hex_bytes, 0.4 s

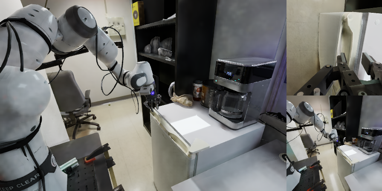R 48 494 853, 19 98 8, 88 -21 42, 33. Camera 528, -3 41 91, 100 7 0

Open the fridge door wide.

8067E288D8097FD8319EA
